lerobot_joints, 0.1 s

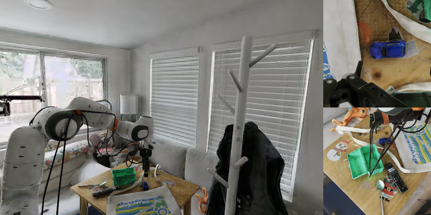R joints -9 8 12 -110 -2 117 37, 588 25 85, -2 0 -100, 54 84 -1, 87. Camera -54 -733 618, 71 70 -13, 70 -71 3
{"j1.pos": -8.6, "j2.pos": 8.4, "j3.pos": 11.6, "j4.pos": -109.7, "j5.pos": -1.7, "j6.pos": 117.2, "j7.pos": 37.0, "grip.pos": 100}

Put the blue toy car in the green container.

{"j1.pos": -8.7, "j2.pos": 10.0, "j3.pos": 11.3, "j4.pos": -113.6, "j5.pos": -2.4, "j6.pos": 123.3, "j7.pos": 33.6, "grip.pos": 100}
